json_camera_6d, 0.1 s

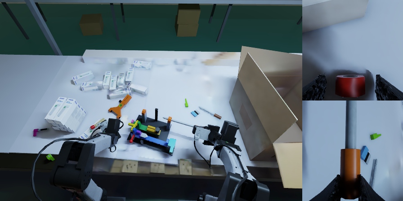R 274 156 839, -27 -20 94, 23 -96 -14, 20. L -252 214 924, -34 14 93, 81 -47 36, 56. Camera 872, -1 -62 -78
{"right": {"position": [0.274, 0.156, 0.839], "rotation": [-0.937, -0.176, -0.303, 0.227, -0.964, -0.139], "gripper": 0.020}, "left": {"position": [-0.252, 0.214, 0.924], "rotation": [-0.486, -0.873, -0.046, 0.806, -0.468, 0.363], "gripper": 0.056}}

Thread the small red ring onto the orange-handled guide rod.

{"right": {"position": [0.274, 0.156, 0.839], "rotation": [-0.936, -0.176, -0.304, 0.227, -0.964, -0.139], "gripper": 0.000}, "left": {"position": [-0.252, 0.215, 0.925], "rotation": [-0.485, -0.873, -0.044, 0.806, -0.466, 0.364], "gripper": 0.057}}
